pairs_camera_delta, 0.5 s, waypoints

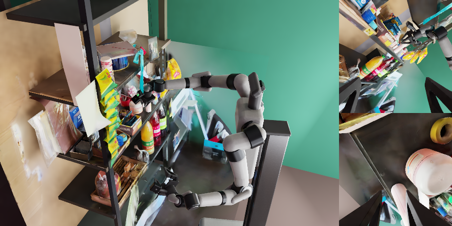R -158 -54 2022, -22 67 71, -68 -63 38, 30. L -43 307 1606, -44 -63 64, 57 -74 -35, 81. Base. Camera 1197, 0 -83 -56

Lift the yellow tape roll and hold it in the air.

R: position x=+0 y=+0 z=+0 rotation rx=-0.1 ry=+0.0 rz=-0.1 grip=-1 | L: position x=+0 y=+0 z=+0 grip=-1 | base forward=+22 left=-9 turn_left=+0.0
